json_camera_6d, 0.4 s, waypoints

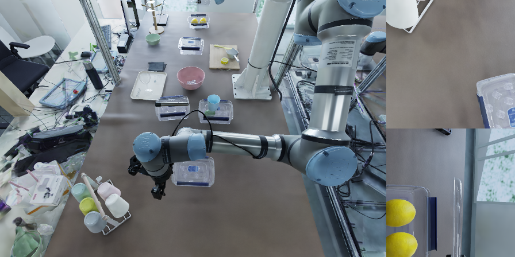R 52 -1163 1786, -1 -17 98, 1 -98 -17, 11. L -104 218 786, 7 56 83, 28 -81 52, 88. Camera 1015, 0 -59 -81
{"right": {"position": [0.052, -1.163, 1.786], "rotation": [-1.000, -0.005, -0.014, 0.007, -0.985, -0.173], "gripper": 0.011}, "left": {"position": [-0.104, 0.218, 0.786], "rotation": [-0.959, -0.194, 0.207, 0.276, -0.806, 0.524], "gripper": 0.088}}

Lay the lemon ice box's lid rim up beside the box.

{"right": {"position": [0.062, -1.131, 1.752], "rotation": [-0.873, -0.386, -0.300, 0.418, -0.907, -0.048], "gripper": 0.000}, "left": {"position": [-0.104, 0.218, 0.786], "rotation": [-0.959, -0.194, 0.207, 0.276, -0.806, 0.524], "gripper": 0.088}}
